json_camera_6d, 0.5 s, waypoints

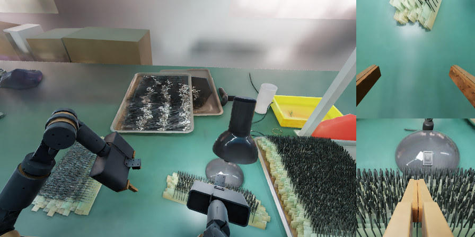R 124 221 542, 22 7 97, 95 20 -23, 0. L -137 191 550, 44 68 59, 3 64 -77, 72. Base. Camera 573, 1 -77 -64
{"right": {"position": [0.124, 0.221, 0.542], "rotation": [0.211, -0.977, 0.028, 0.953, 0.199, -0.226], "gripper": 0.000}, "left": {"position": [-0.137, 0.191, 0.550], "rotation": [0.899, -0.354, -0.258, 0.033, 0.642, -0.766], "gripper": 0.072}, "base": [0.000, 0.000, 0.000]}

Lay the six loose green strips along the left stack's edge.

{"right": {"position": [0.123, 0.228, 0.545], "rotation": [0.210, -0.977, 0.023, 0.954, 0.199, -0.225], "gripper": 0.000}, "left": {"position": [-0.137, 0.190, 0.550], "rotation": [0.899, -0.355, -0.256, 0.035, 0.642, -0.766], "gripper": 0.072}, "base": [0.000, 0.000, 0.000]}
